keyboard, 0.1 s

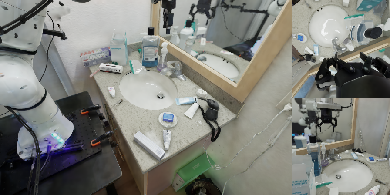R 119 294 850, 0 100 -2, -8 2 100, 88. Camera 572, 1 70 71, 100 -2 0

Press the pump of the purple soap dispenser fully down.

-
